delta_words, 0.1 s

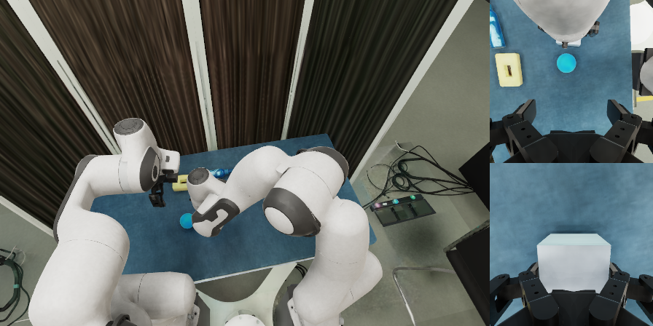R -152 1093 455, 0 100 -3, -3 -3 -100, 67. L -276 842 448, 1 100 -2, 5 -2 -100, 85. Camera 1143, -1 83 56, 100 1 0

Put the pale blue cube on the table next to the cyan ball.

R left 1 down 1 away 4 tipaway 2 close 40
